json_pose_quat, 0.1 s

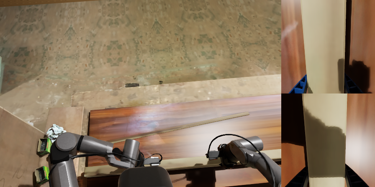R 214 -457 108, -5 9 -99, 100 1 -5, 48. L 211 -16 108, -5 -17 -98, -100 -1 5, 48. Camera 78 -26 1253, 45 -2 -89, -8 -100 -2
{"right": {"position": [0.214, -0.457, 0.108], "rotation": [0.051, -0.705, -0.707, -0.013], "gripper": 0.048}, "left": {"position": [0.211, -0.016, 0.108], "rotation": [0.079, 0.709, -0.699, 0.043], "gripper": 0.048}}

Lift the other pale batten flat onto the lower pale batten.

{"right": {"position": [0.211, -0.458, 0.103], "rotation": [0.053, -0.705, -0.707, -0.013], "gripper": 0.004}, "left": {"position": [0.212, -0.017, 0.105], "rotation": [0.079, 0.709, -0.699, 0.045], "gripper": 0.004}}
